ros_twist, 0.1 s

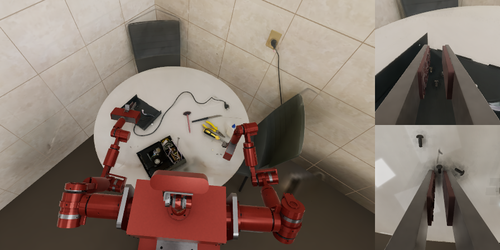R 416 -257 12, 0 0 -100, 93 -37 0, 8. L 698 374 67, 93 -11 -36, -12 -99 0, 12. Camera -119 -17 1225, 51 2 -86, 7 -100 3

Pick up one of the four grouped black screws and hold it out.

right_twist: {linear: {x: 0.001, y: 0.001, z: 0.003}, angular: {x: 0.07, y: -0.02, z: -0.06}}
right_gripper: {position: 0.007}
left_twist: {linear: {x: 0.000, y: 0.000, z: 0.000}, angular: {x: 0.00, y: 0.00, z: 0.00}}
left_gripper: {position: 0.011}
